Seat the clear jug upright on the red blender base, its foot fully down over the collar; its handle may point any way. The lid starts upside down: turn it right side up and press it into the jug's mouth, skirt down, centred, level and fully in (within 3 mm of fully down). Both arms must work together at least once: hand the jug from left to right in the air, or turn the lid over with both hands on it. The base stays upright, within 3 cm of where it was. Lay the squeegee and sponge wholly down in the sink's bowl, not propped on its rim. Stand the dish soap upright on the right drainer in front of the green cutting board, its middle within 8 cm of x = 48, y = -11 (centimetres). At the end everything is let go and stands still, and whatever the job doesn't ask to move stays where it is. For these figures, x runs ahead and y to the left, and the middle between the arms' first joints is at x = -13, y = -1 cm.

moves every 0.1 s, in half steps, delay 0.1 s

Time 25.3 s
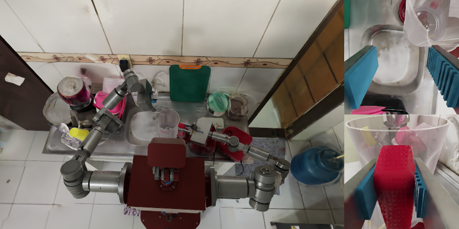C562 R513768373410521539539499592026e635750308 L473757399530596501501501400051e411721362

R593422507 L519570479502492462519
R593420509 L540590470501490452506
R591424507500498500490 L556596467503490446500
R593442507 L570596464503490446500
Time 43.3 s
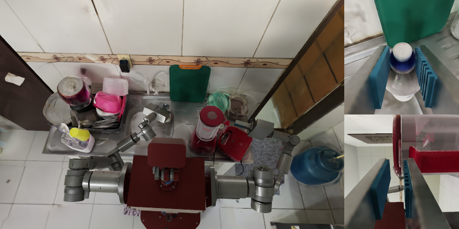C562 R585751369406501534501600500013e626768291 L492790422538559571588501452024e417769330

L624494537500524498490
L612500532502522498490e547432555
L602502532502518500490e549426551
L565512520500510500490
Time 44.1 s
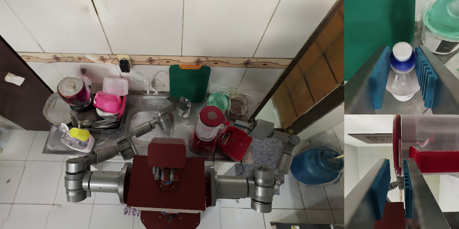C562 R585750369406501534501600500013e626768291 L524795432552558562576500435024e434750343

L506506500
Le498492508
Le496492508
hold
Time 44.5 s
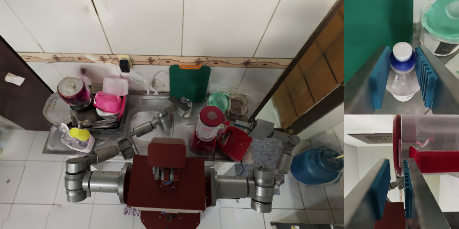C562 R585750369406501534501600500013e626768291 L526795432553558562576500435024e435749344

hold
hold
L500500500500500500527
L500500500500500500527
L500500500500500500516
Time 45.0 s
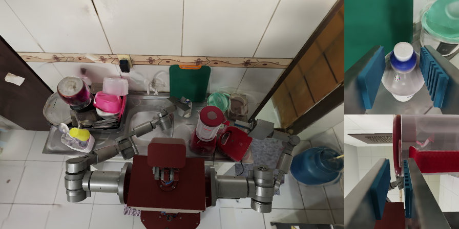C562 R585750369406501534501600500013e626768291 L526795432553558562576500435042e435749344

hold
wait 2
L494494494
L487488487
L476476471
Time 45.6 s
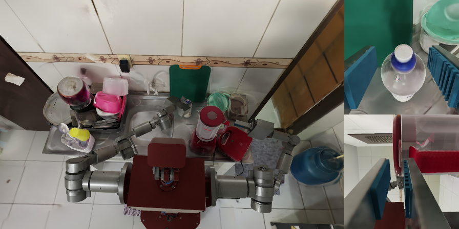C562 R585750369406501534501600500013e626768291 L525793432554557562576500435049e433750344

L464466458
L466462460
L468468464
L476480473
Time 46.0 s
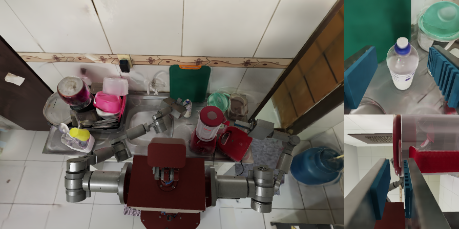C562 R585750369406501534501600500013e626768291 L519786424554557562576500435049e425756343

L485490485e497516486
L494496494e505510488
L498502496
hold
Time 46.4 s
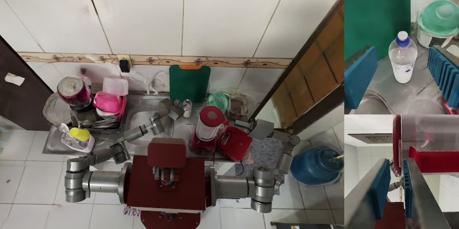C562 R585750369406501534501600500013e626768291 L516784421553558562576500435049e423759341

hold
hold
hold
hold
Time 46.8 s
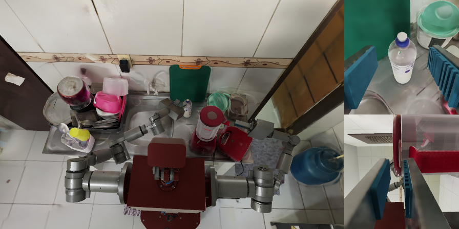C562 R585750369406501534501600500013e626768291 L516784421553557562576500435049e423759341

hold
hold
hold
hold
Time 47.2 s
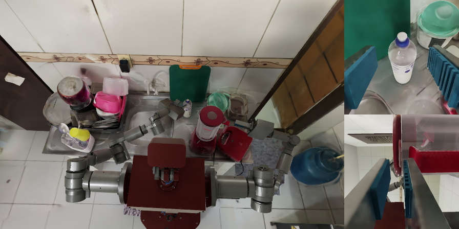C562 R585750369406501534501600500013e626768291 L516784421553557562576500435049e423759341

hold
hold
hold
hold
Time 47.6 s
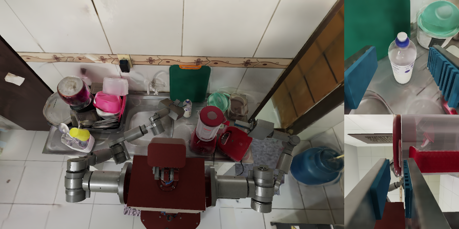C562 R585750369406501534501600500013e626768291 L516784421553557562576500435049e423759341

done
